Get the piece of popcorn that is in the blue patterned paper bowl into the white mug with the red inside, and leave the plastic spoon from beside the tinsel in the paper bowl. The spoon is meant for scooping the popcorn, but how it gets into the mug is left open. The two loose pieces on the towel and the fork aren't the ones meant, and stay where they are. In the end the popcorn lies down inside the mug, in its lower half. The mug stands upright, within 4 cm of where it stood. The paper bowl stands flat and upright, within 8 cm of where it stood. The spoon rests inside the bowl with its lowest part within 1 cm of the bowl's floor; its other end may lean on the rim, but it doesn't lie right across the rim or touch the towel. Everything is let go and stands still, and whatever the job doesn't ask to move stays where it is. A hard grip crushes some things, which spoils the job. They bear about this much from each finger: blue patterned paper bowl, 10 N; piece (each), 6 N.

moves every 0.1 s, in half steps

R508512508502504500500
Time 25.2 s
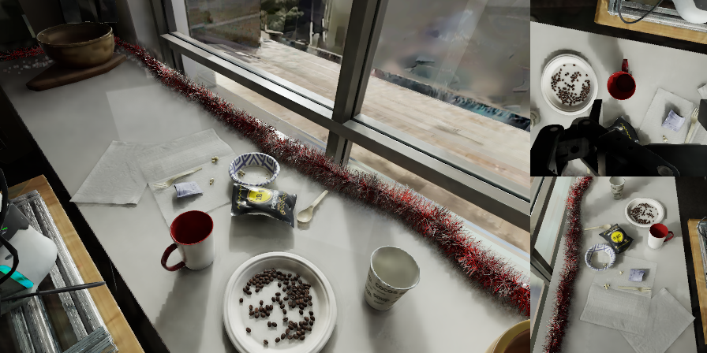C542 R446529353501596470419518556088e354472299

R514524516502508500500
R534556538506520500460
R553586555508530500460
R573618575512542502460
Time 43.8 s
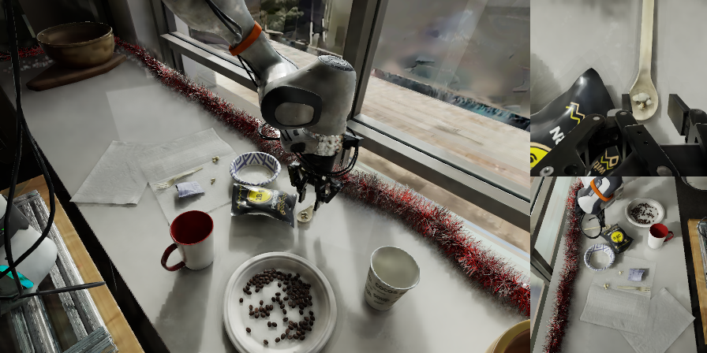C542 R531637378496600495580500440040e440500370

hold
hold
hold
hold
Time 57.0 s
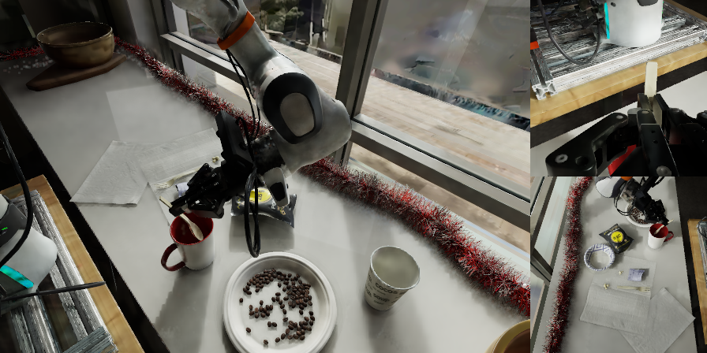C542 R459602344413543476474501596010e437487356

R470400500512502466491
R476436514515502448491
R486472528519502434491
R509516552523502424491
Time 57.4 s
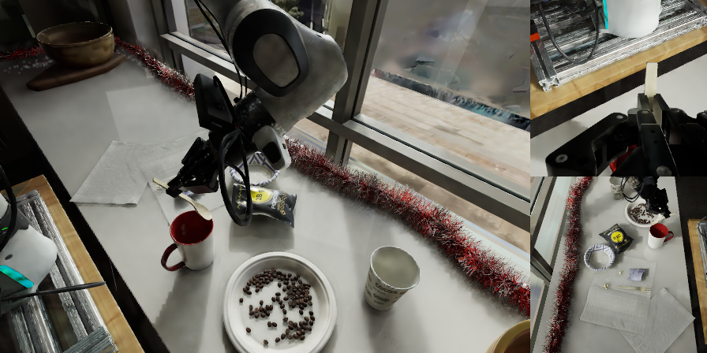C542 R461593346426564479474501597010e422472346

R525542568523502418491
R537558574523502422491
R543564575521500428491
R533552560515500446491
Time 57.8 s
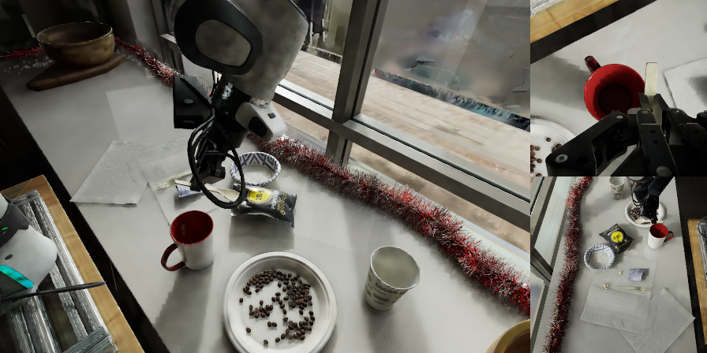C542 R469601357455589488474500597010e410465338

R523538544511500460491
R510520524508502474491
R504508512504502484491
R498500506504502490491
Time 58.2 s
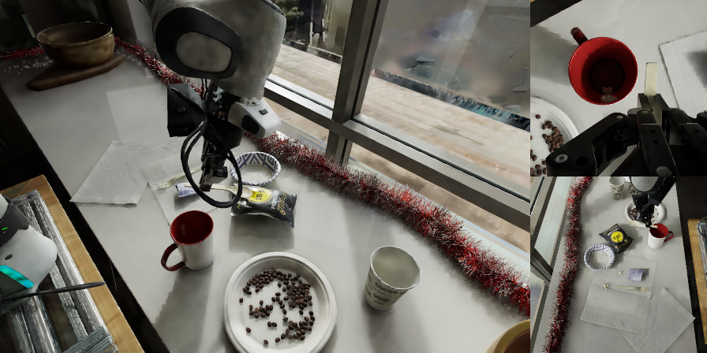C542 R471605360466593490474501597010e408465337

R498498504502502492491
R496498504502502494491
R496498504502502494491
R496498502
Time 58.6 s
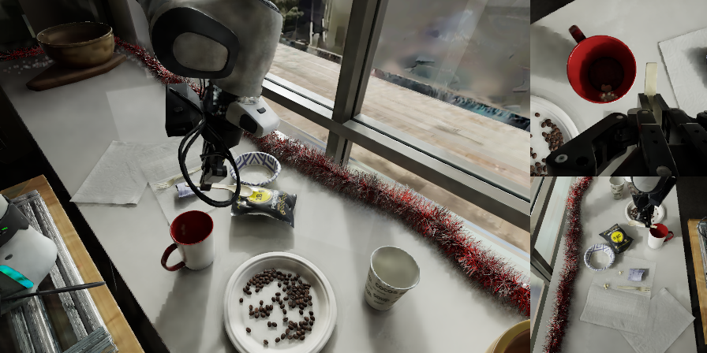C542 R471605361468594491475501597010e407464336

R496498500
hold
hold
hold
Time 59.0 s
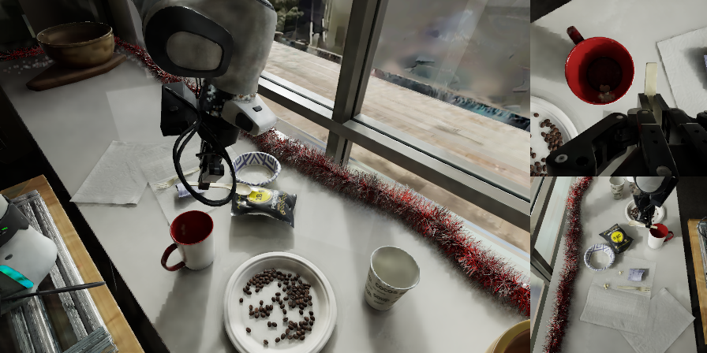C542 R471605361469595492475500597010e406464334

hold
hold
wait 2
R504504512
R504508524
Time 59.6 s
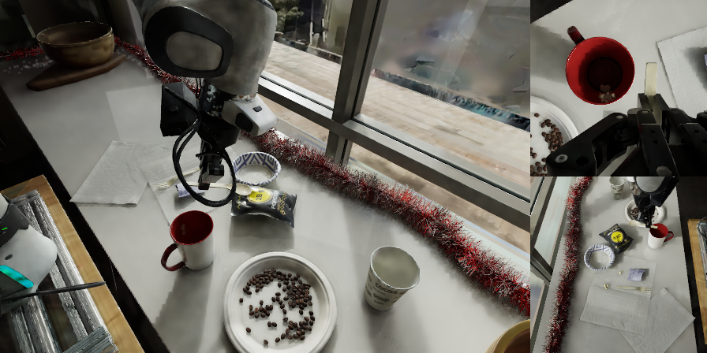C542 R471605361469595492475500597010e406464335

R509516558
R513526588
R518538622
R522548646
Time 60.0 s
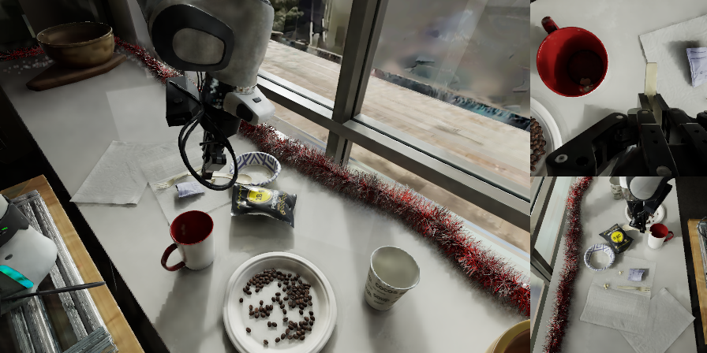C542 R471606372470595492474500597010e408465339

R524560652
R526568652
R528576642
R528580634
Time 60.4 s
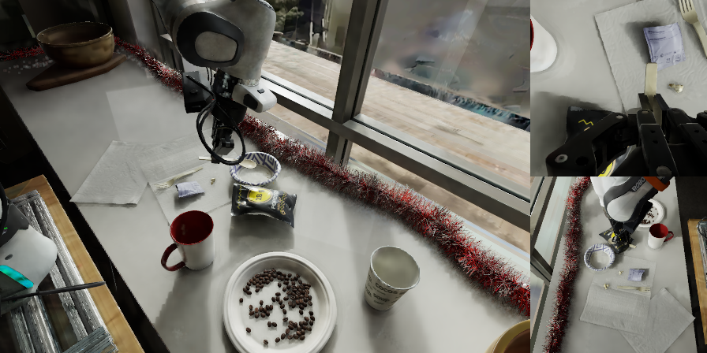C542 R473613393470595492474500597010e415471352

R530586616
R529588604
R531590578
R531590560
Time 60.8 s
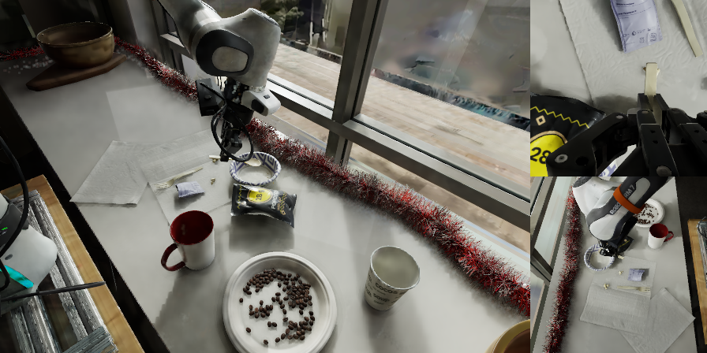C542 R476624406470595491474500597010e422479363

R529584540
R526576530
R520560522
R516548520
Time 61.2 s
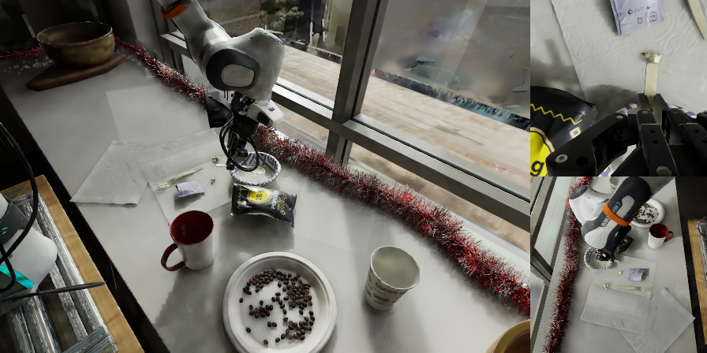C542 R479633408470595490475502597010e426486369

R512534518
R508524518
R506518516
R504514514
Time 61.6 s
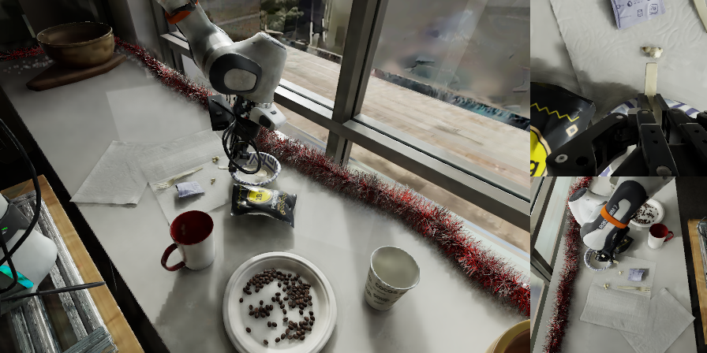C542 R480635409470595490475502597010e428488370

R502514514
R502514510
R500510506
R500506502
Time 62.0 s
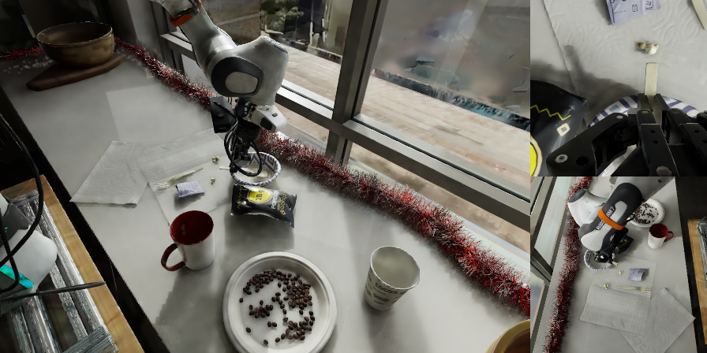C542 R480637410469595492475500597010e429489371

hold
hold
R498496498
R496496498
R496496498
